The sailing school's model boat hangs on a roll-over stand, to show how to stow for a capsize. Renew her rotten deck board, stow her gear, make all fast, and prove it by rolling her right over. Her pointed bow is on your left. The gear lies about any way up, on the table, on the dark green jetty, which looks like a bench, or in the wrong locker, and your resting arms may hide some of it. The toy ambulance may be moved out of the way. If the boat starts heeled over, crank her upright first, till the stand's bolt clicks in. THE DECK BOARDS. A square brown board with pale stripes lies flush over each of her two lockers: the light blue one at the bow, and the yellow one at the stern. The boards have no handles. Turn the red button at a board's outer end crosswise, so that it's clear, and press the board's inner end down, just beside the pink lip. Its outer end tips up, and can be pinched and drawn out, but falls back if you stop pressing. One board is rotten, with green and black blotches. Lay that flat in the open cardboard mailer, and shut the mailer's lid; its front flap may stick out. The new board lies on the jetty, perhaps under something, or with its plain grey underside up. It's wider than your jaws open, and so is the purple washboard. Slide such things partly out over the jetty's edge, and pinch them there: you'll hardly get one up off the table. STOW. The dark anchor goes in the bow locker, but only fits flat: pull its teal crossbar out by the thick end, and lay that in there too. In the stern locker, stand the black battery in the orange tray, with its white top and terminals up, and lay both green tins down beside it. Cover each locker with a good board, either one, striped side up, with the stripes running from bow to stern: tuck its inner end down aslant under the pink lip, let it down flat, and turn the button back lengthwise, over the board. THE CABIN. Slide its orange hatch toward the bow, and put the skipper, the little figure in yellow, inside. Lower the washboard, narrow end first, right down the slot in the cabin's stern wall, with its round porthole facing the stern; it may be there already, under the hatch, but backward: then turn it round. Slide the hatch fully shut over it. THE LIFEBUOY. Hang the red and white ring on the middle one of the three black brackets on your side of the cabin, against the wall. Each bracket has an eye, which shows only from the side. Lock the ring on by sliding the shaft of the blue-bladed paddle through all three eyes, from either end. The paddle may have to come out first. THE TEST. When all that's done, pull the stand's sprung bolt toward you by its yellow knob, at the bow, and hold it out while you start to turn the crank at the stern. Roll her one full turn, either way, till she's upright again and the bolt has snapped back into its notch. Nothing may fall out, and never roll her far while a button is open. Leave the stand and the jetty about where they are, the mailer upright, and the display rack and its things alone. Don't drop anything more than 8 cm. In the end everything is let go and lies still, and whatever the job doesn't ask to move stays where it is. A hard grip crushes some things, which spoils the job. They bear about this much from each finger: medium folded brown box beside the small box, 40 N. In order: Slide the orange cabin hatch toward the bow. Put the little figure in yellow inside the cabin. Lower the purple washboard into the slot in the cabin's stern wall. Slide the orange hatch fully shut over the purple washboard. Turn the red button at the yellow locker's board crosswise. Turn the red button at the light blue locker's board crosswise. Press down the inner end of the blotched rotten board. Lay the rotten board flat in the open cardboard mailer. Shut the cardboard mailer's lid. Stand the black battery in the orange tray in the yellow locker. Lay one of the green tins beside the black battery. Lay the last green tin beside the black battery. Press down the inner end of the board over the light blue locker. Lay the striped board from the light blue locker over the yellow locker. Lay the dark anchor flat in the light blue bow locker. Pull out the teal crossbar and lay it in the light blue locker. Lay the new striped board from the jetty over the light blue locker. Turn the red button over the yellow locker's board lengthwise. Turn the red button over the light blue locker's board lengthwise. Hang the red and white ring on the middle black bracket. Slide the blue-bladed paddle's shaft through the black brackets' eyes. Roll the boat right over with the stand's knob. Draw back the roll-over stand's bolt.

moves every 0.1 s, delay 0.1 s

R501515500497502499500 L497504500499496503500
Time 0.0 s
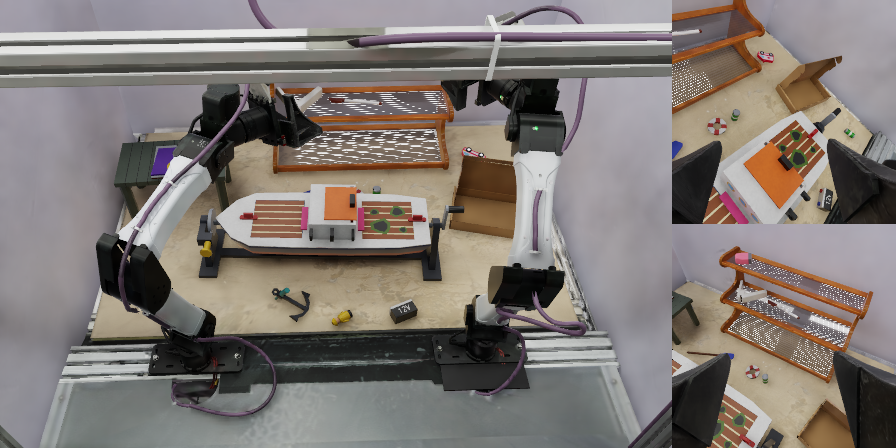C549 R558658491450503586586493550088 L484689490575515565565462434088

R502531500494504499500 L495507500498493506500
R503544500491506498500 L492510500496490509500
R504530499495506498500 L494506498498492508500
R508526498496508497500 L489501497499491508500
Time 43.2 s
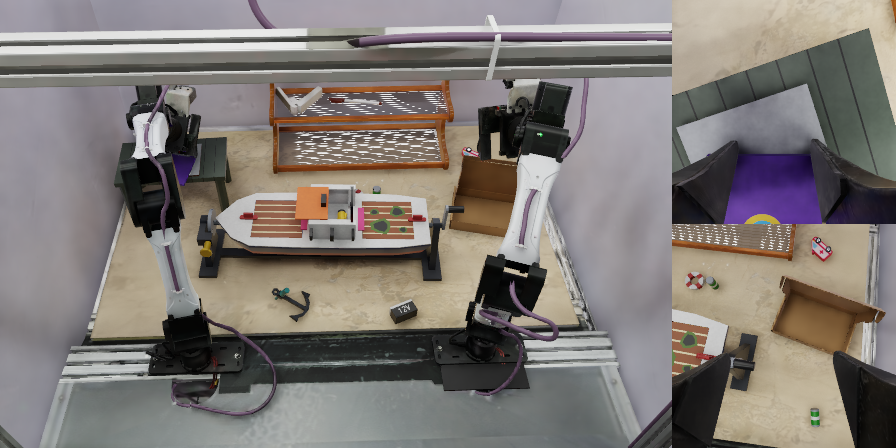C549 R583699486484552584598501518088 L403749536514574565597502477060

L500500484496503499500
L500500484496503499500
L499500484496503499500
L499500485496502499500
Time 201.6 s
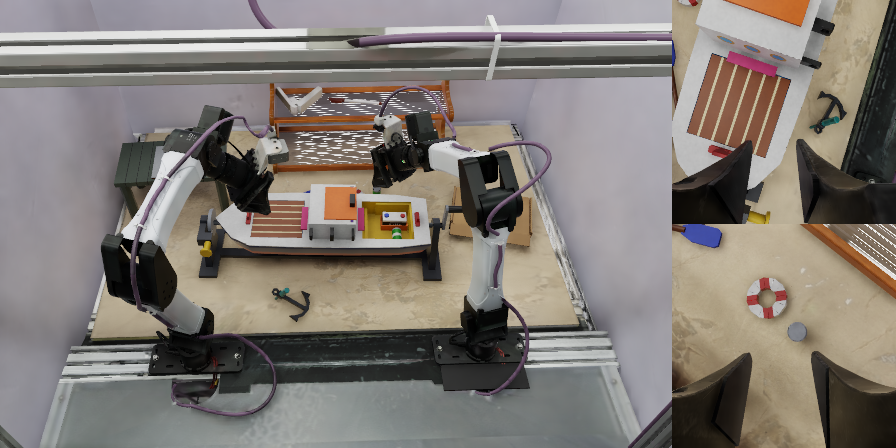C549 R527764525441564550572513568052 L464725467569569522531499405036

R494507515515484507500
R494504513515484507500
R496502511514487506500
R497501508513487506500
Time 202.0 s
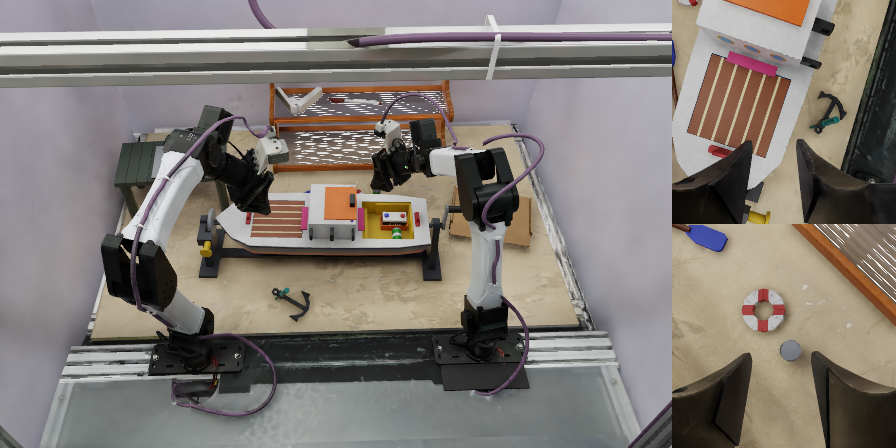C549 R525769529431556547561510578052 L464725467569569522531499405036

R497500505513488506500
R497501504513487506500
R498503503513487506500
R499502503511489505500
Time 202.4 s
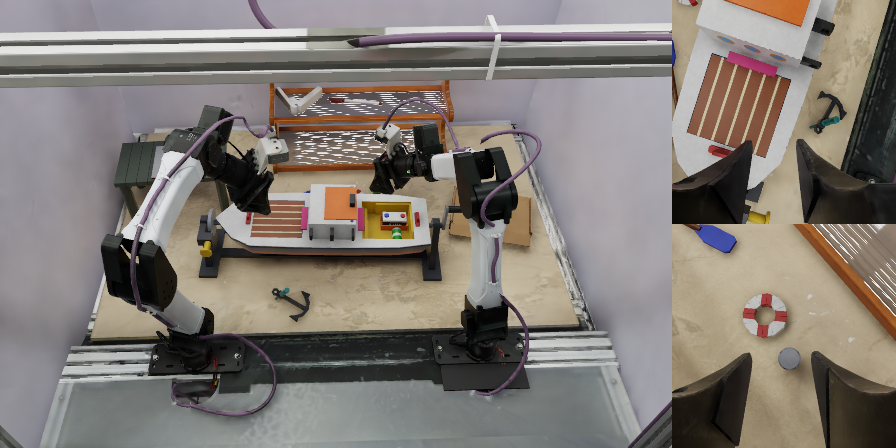C549 R524770529425549544553507584052 L464725467569569522531499405036

R500499503509492504500
R500496503508494503500
R501495504507496503500
R501496503506497502500
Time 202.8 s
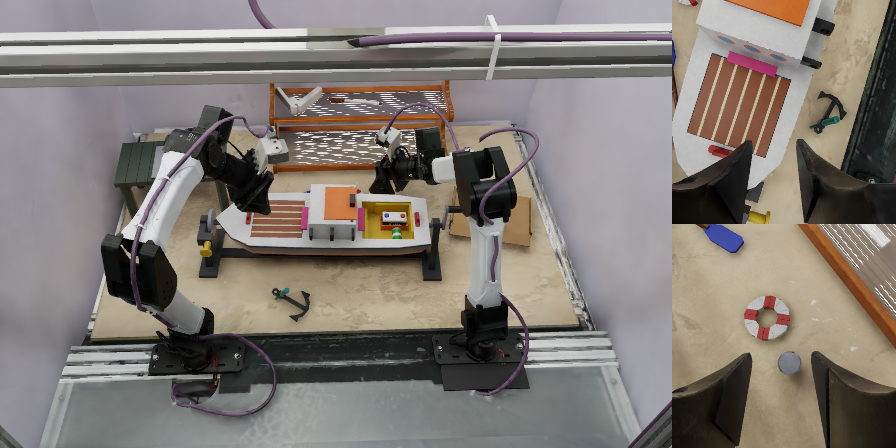C549 R523771529421546541548504587052 L464725467569569522531499405036

R502497502505497502500
R502498502503498501500
R502498502
hold
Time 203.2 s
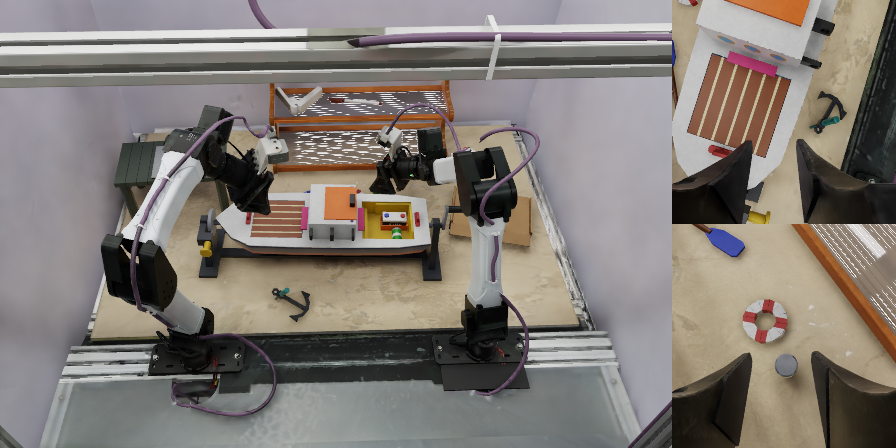C549 R524771530420543541546501589052 L464725467569569522531499405036

hold
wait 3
R501509501
R502516502
R502517501
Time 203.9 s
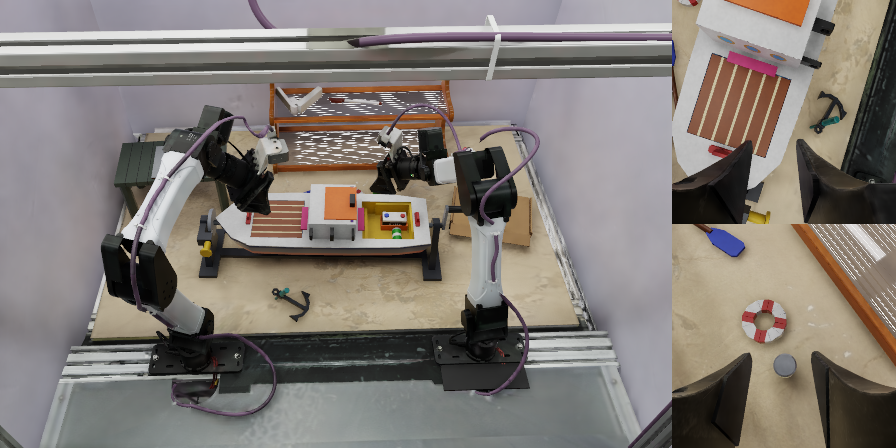C549 R524771530419542541546501589052 L464725467569569522531499405036

R502518500
R501514500
R500511501
R500508500
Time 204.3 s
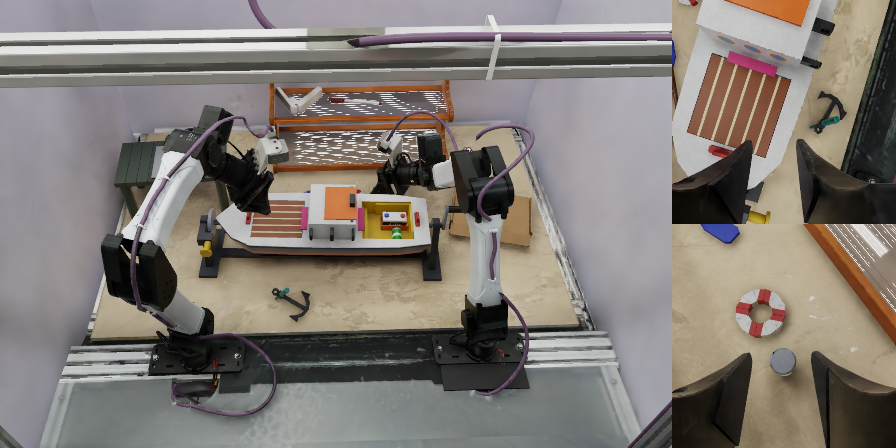C549 R524777530420543541546502589052 L464725467569569522531499405036

R500508499
R500508499
R500509500
R500511499
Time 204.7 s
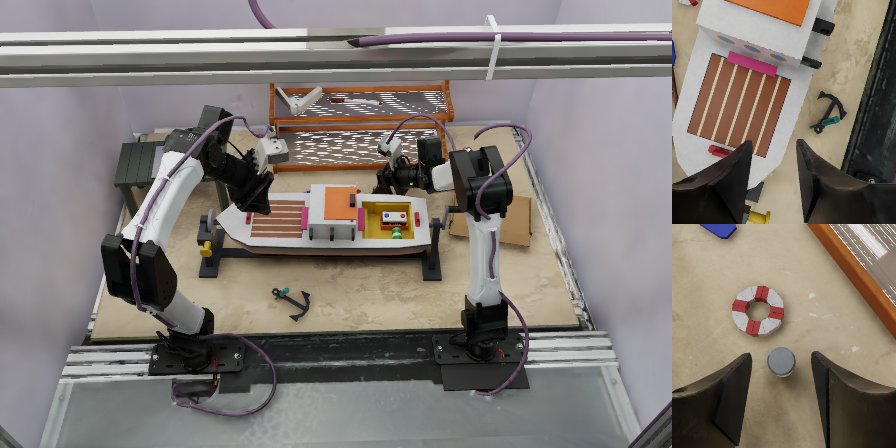C549 R524779531419543541546501589052 L464725467569569522531499405036

R500510499
R500507499
R500503499
hold
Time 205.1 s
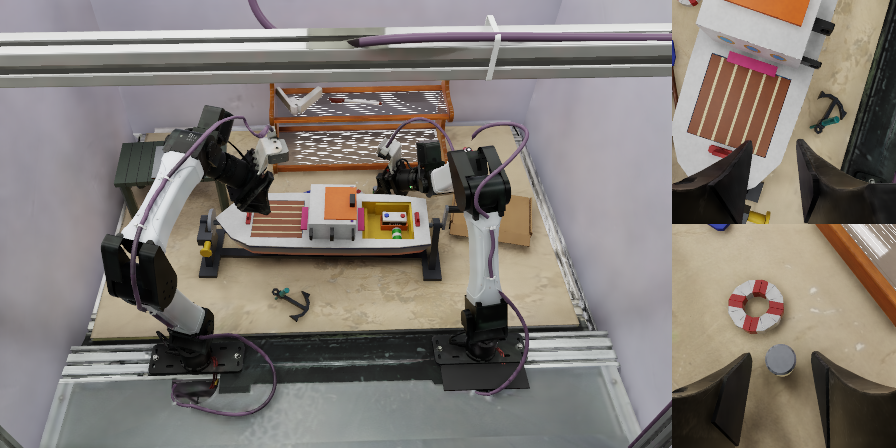C549 R524782531419543541546502589052 L464725467569569522531499405036

hold
R500501498
R500501498
R501501498
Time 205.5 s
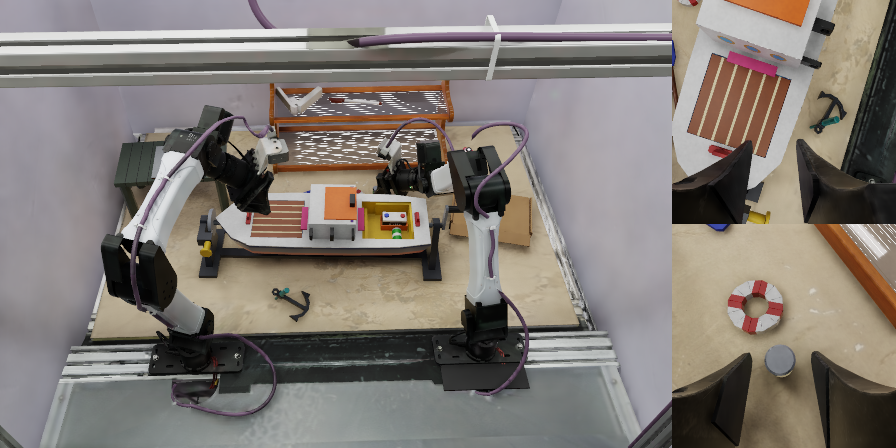C549 R524782531419543541546501589052 L464725467569569522531499405036

hold
hold
hold
hold
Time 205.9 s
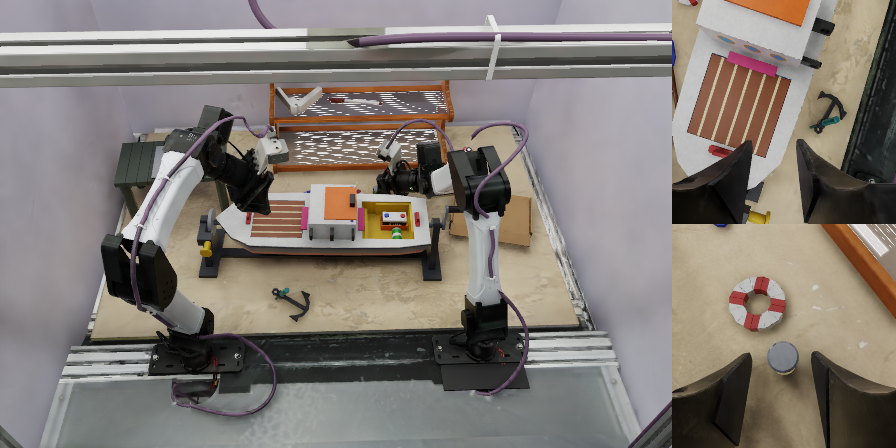C549 R524782530419543541546502589052 L464725467569569522531499405036

R500498501
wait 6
R500499501501500500460
R500499501501500500460
R500499501501500500460
R500499500500500500480
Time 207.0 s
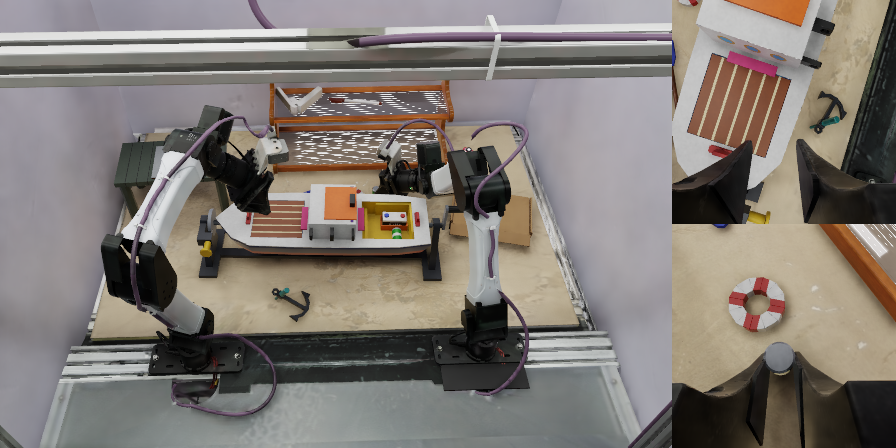C549 R524782530419543541546501589021 L464725467569569522531499405036

R500499500500500500480
R500499500500500500480
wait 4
R500480499498502499490
R500460498496504498490
R500446494491509495490
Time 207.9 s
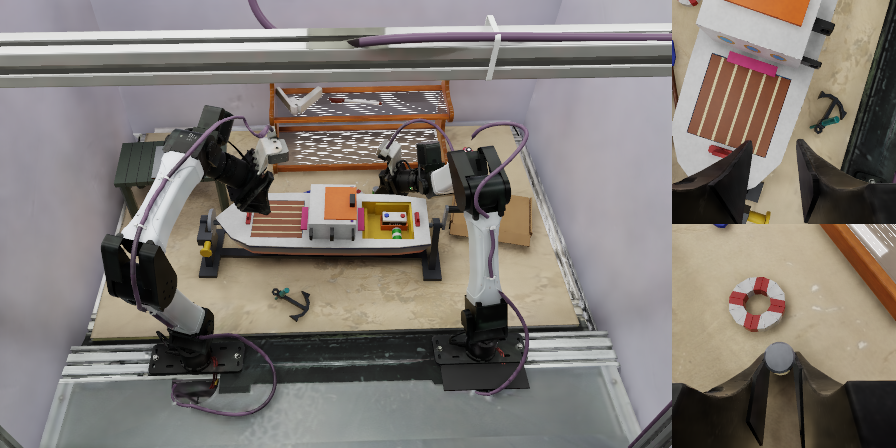C549 R524782530420544541546502589021 L464725467569569522531499405036

R500433494488513492490
R498433488485517491490
R498445478481519490490
R498461464476520489490
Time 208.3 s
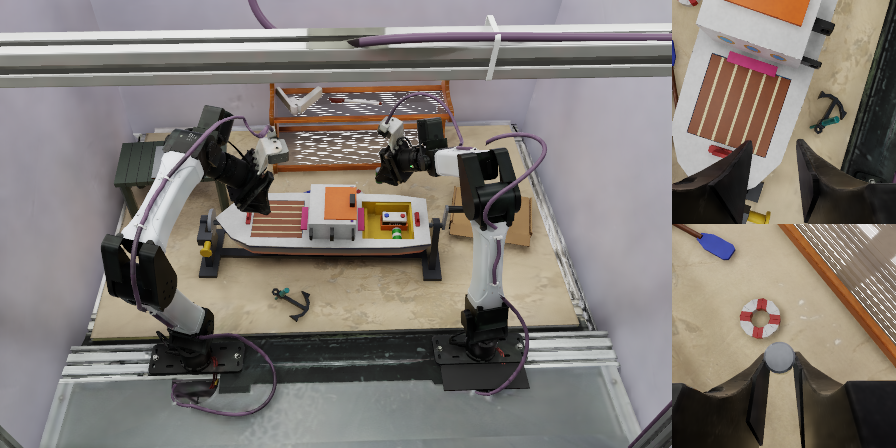C549 R525763530427550546555504583021 L464725467569569522531499405036

R501470459474521488490
R503471455474522488490
R504469453476522488490
R505470450477522488490
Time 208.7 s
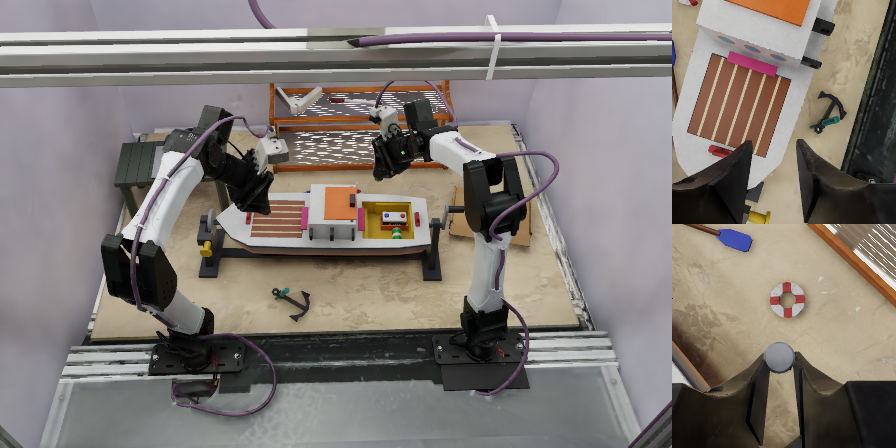C549 R524753520439566545568513572021 L464725467569569522531499405036

R505471449478522488490
R506480460483518490490
R507484458483518490490
R507485455483519489490
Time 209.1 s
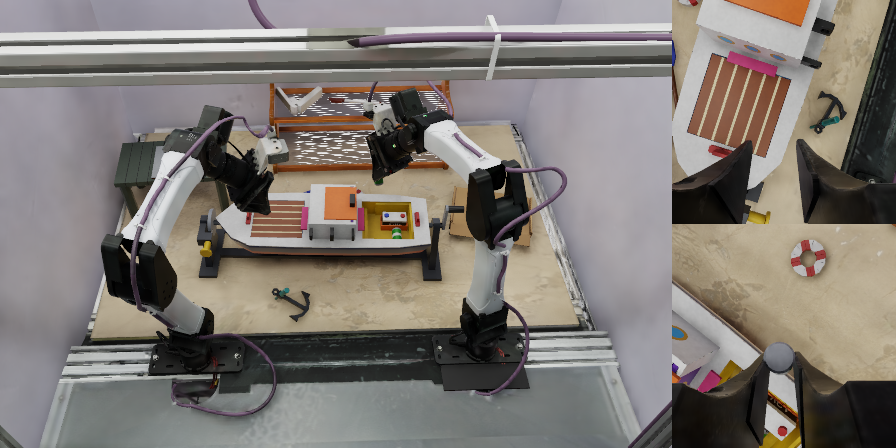C549 R523745508453578540579518559021 L464725467569569522531499405036

R506486464486516491490
R503482461487516491490
R505483458486518491490
R505486453484520489490
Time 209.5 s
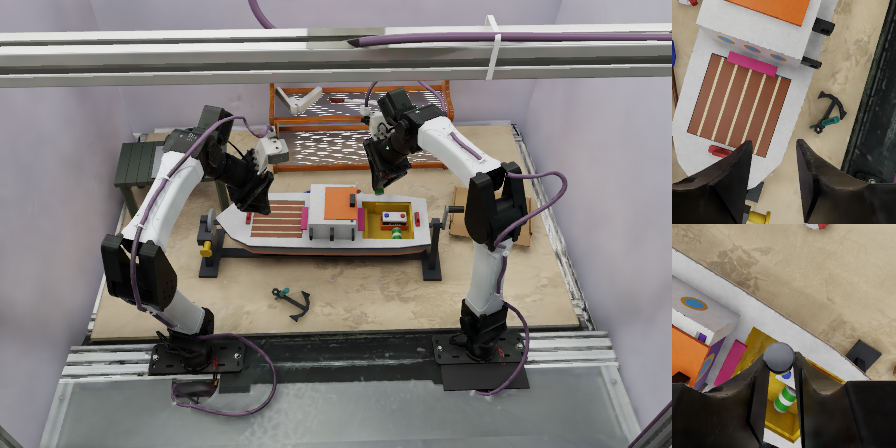C549 R523743498464587533587519546021 L464725467569569522531499405036

R505489451482521488490
R506495453482521487490
R508500457481522486490
R509504469485517488490
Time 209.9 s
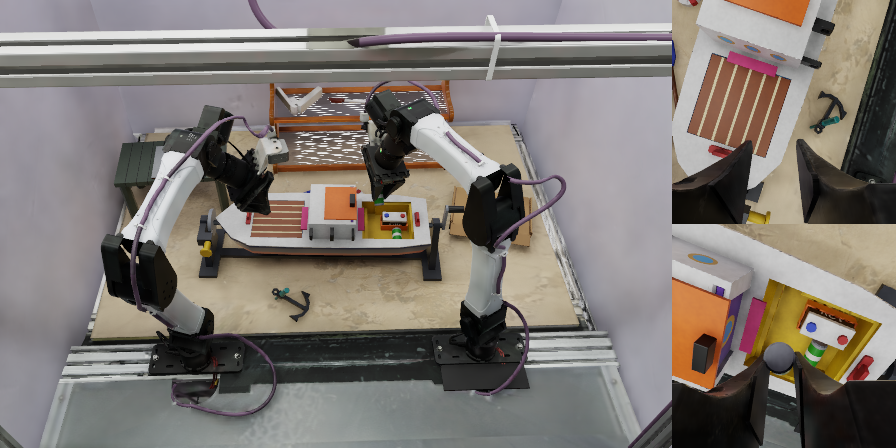C549 R523740486475594524594517530021 L464725467569569522531499405036

R508510474485516488490
R507513479486515488490
R505513481487515488490
R503509486490511490490
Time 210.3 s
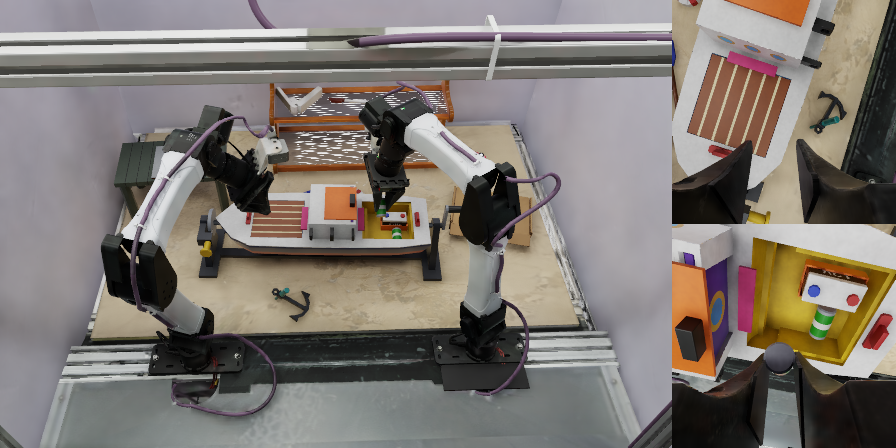C549 R524743479484598514598513516021 L464725467569569522531499405036

R503508489492509491490
R504507492493508491490
R504509493493508491490
R504510493493508491490
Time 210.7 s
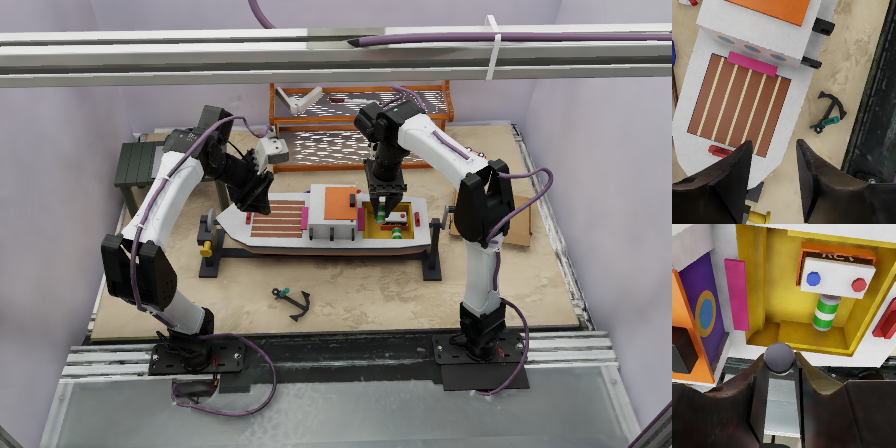C549 R524745477489599508599510507021 L464725467569569522531499405036

R504511493493508491490
R504510492493507491490
R504507493494505492490
R504505494495504492490
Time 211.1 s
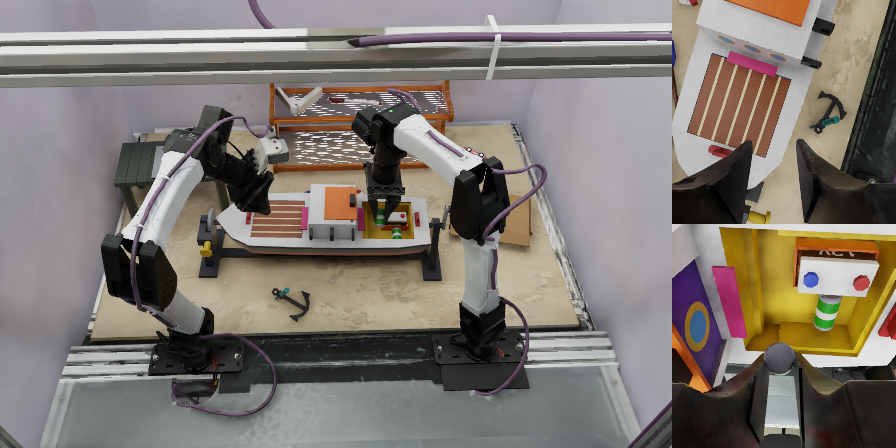C549 R524748476493600503600507501021 L464725467569569522531499405036

R504502494497503493490
R504500495498502494490
R503500495498502494490
R504500495498501494490
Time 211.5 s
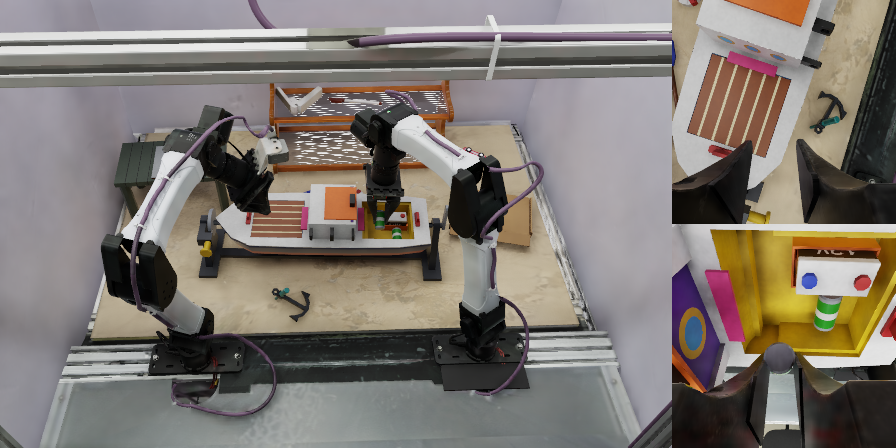C549 R524749476494600502600506499021 L464725467569569522531499405036

R503500496498501495490
R503501497498501496490
R503501498
hold
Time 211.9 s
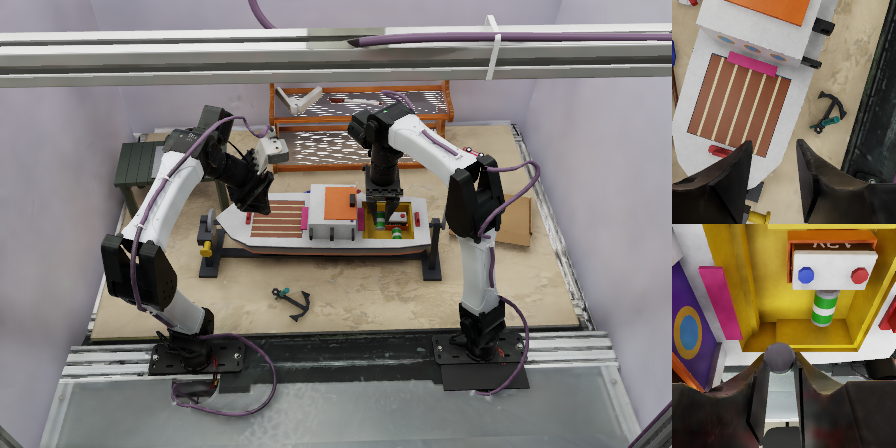C549 R524749475498600500600502498021 L464725467569569522531499405036

hold
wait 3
R499508501
R499516501
R499524501
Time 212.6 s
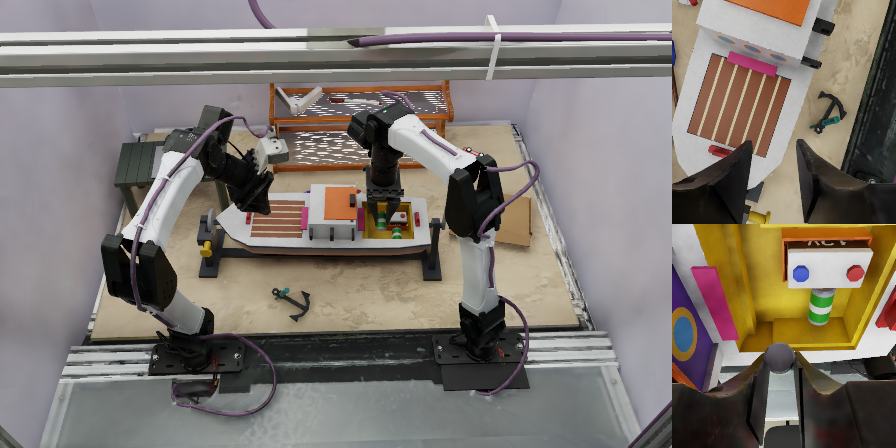C549 R525749475499600500600501498021 L464725467569569522531499405036

R499528500
R499523501
R498518502
R498515502
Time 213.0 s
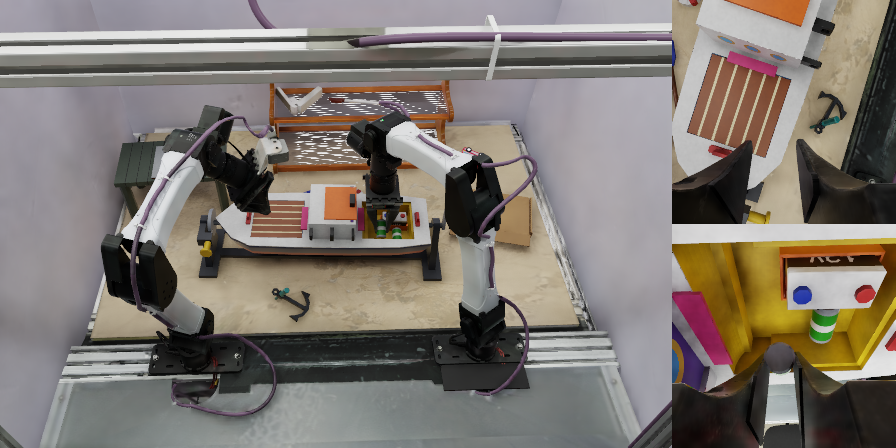C549 R525756474500600498600500498021 L464725467569569522531499405036

R499514501
R499513500
R500513500
R500512499
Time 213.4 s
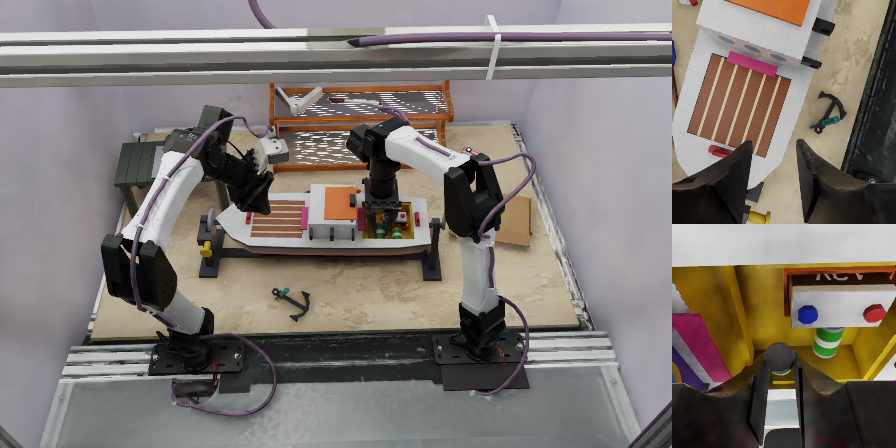C549 R525759475500600499600500498021 L464725467569569522531499405036

R500512499
R500509499
R500507499
R500505498
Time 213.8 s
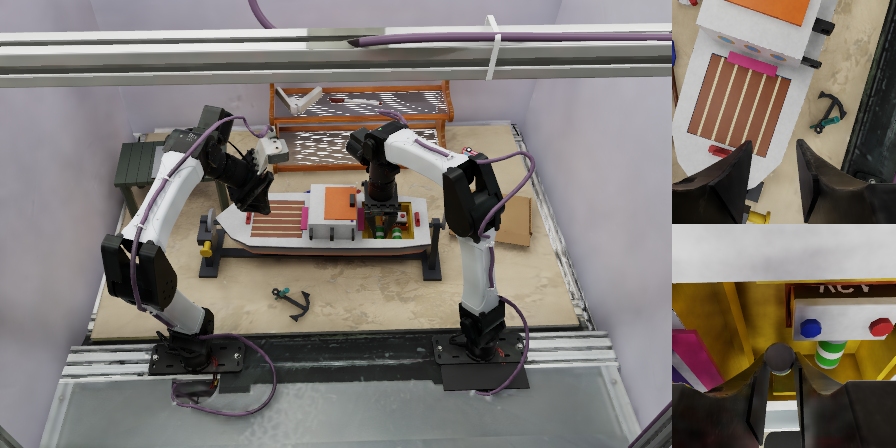C549 R524761475500600499600500498021 L464725467569569522531499405036

R501505498
R501505497
R502504497
R502503497
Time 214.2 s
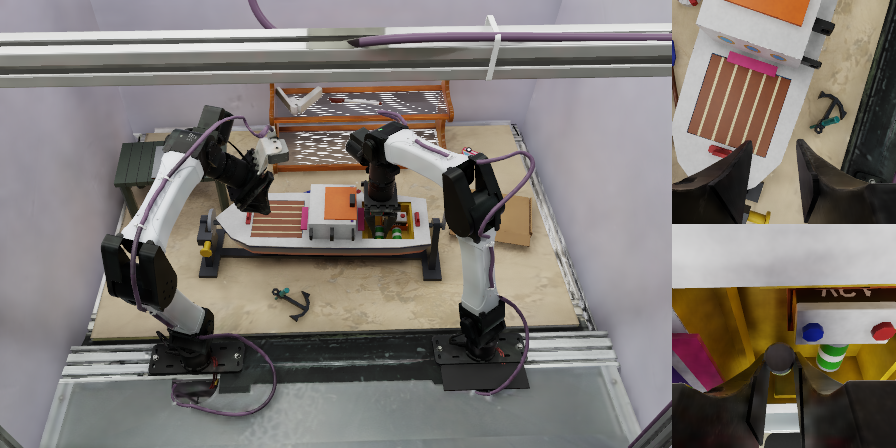C549 R524762475499600499600501498021 L464725467569569522531499405036

R501501498
R501500498
R501500498
R501500498
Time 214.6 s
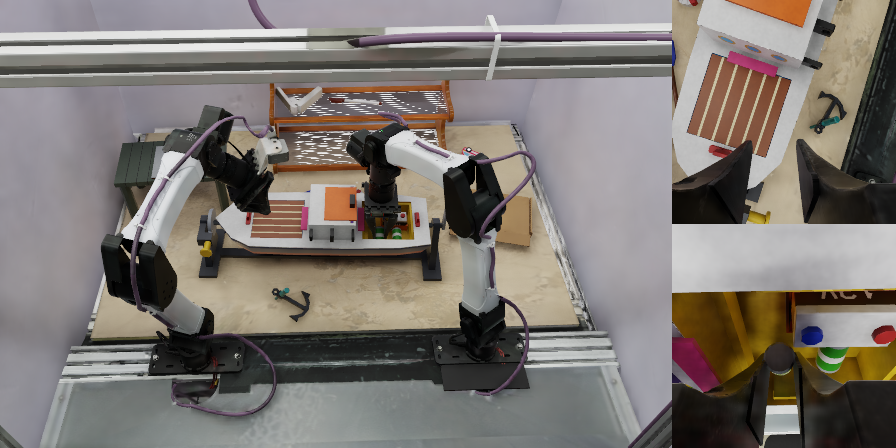C549 R524762475499600500600501498021 L464725467569569522531499405036

R501501498
R501500498
R501500498
R501500498
hold
R500500499500500500514
R500499499500500500509
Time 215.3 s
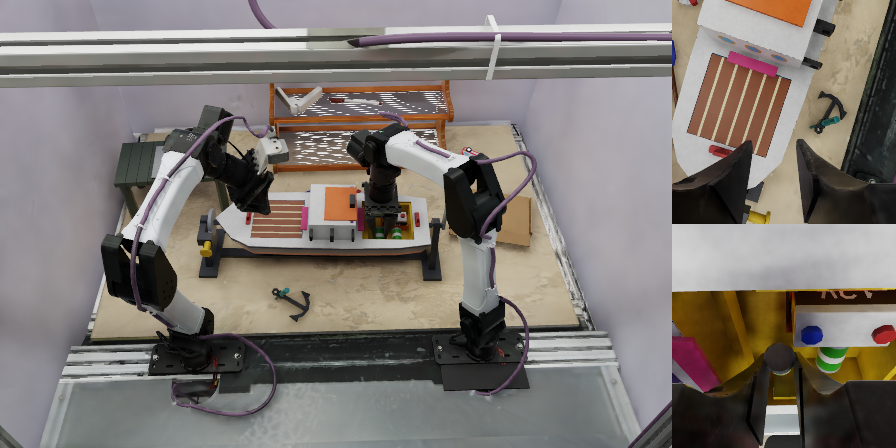C549 R524762475499600500600501498021 L464725467569569522531499405036

R500499500500500500508
R498497502
R498496503
R498496503
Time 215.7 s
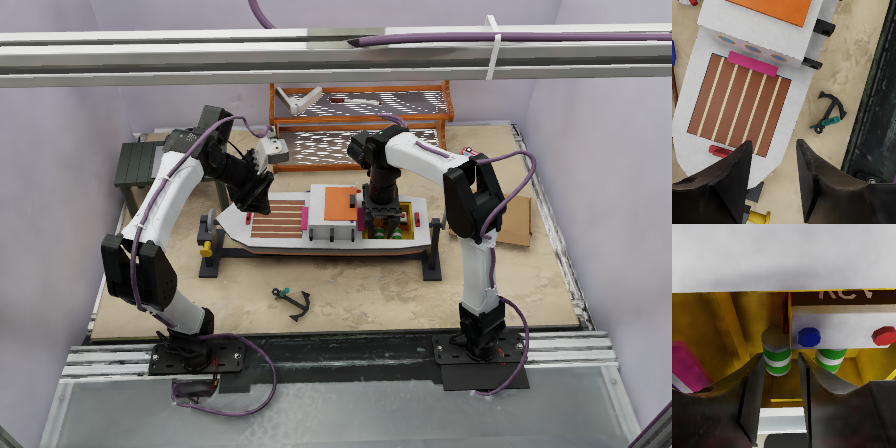C549 R525763474499600499600501498030 L464725467569569522531499405036

R498496503
R498496502
R498497503
R498497503
R498497502
R499498501
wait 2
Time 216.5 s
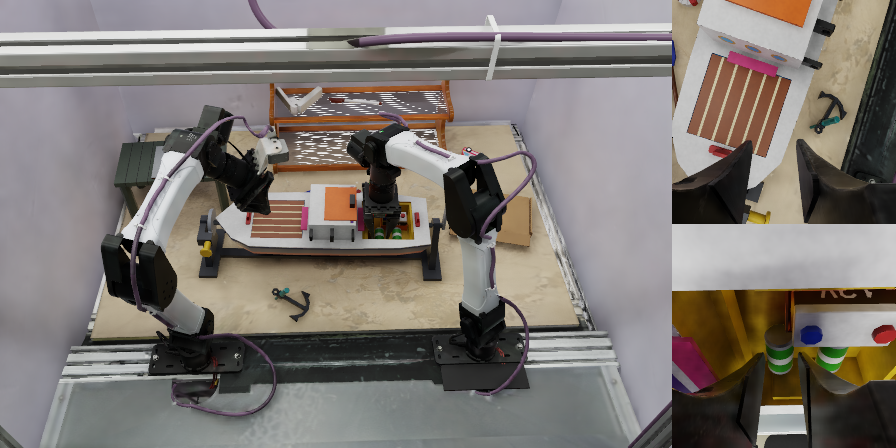C549 R525762475499600500600501498030 L464725467569569522531499405036

R500489500
R500478500
R500468500
R502465498
R504467494
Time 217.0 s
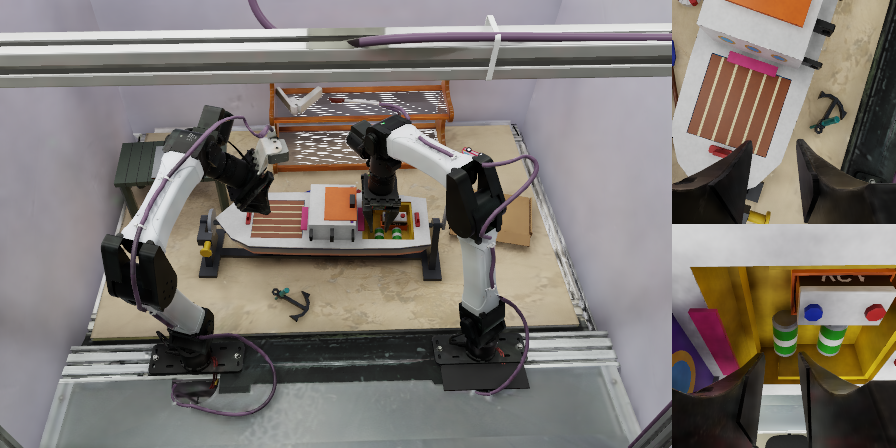C549 R523755476497600503600503498030 L464725467569569522531499405036

R506468492497500498500
R506481492496500497500
R505493493496500497500
R505504493495500496500
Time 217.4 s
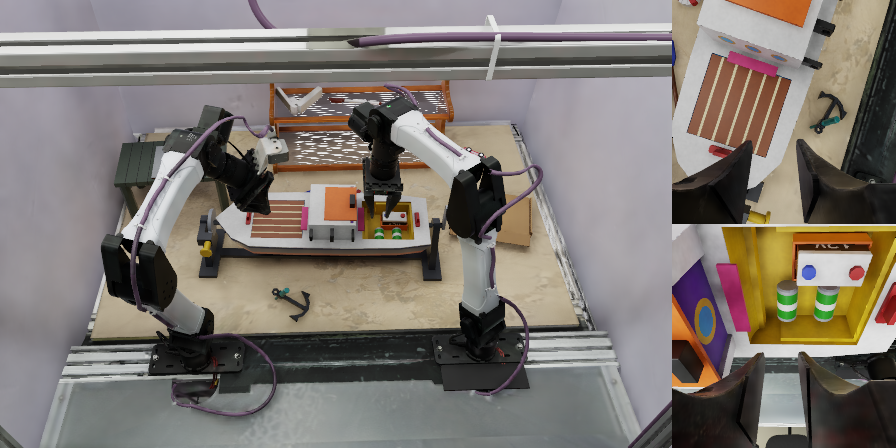C549 R524744476496600504600505498030 L464725467569569522531499405036

R503507496496500497500
R502507498497500497500
R501507500497500498500
R500507500
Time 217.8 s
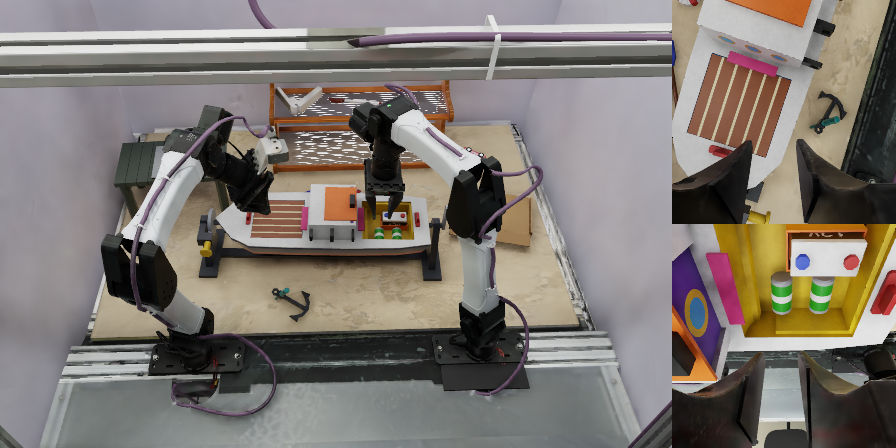C549 R525744475497600502600503498030 L464725467569569522531499405036

R500507501
R500504501
hold
hold
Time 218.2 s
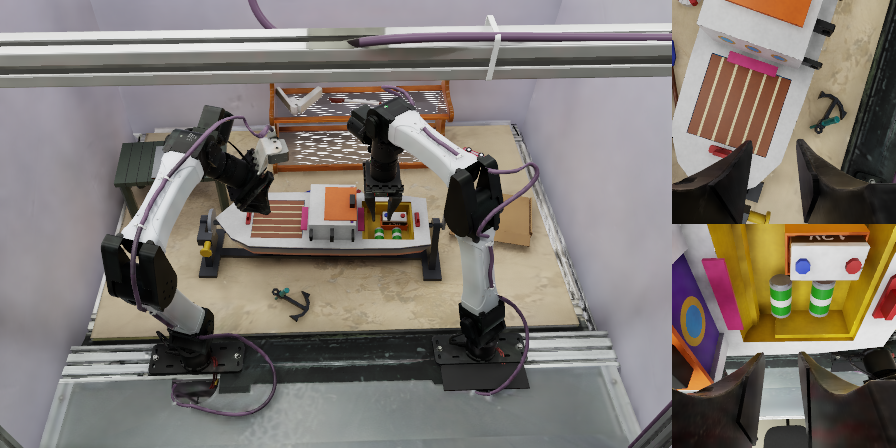C549 R524746475498600500600502498030 L464725467569569522531499405036

hold
L498502500496494497494
L496505501493488493494
L494507502490483489495
L494511501487481486500
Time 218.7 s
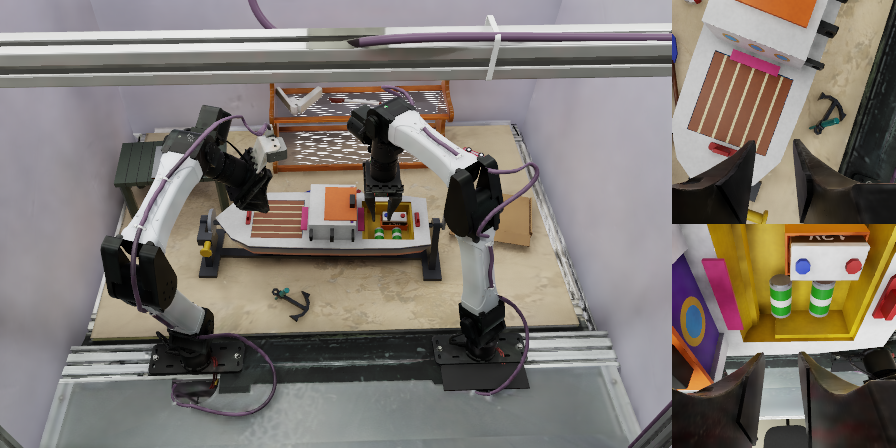C549 R524746475498600500600502498030 L463725468569569525536497407031

L496512501485481484500
L499511501485482483500
R497489500508501500470 L499510501485482482500
R494478501515502499470 L500509501486482482500
